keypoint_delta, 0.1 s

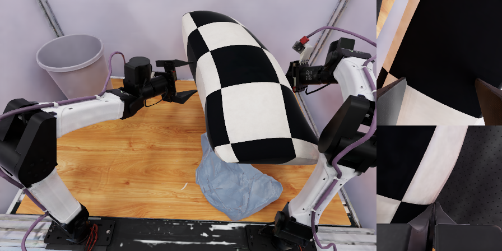R 323 489 564, -65 52 56, 75 31 58, 0. L 10 432 546, 73 19 66, -15 -89 43, 87. Camera 712, 0 78 62, 100 -1 0

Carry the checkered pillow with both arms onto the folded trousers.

R515488493475463493471467495 L550491494512482482516477495
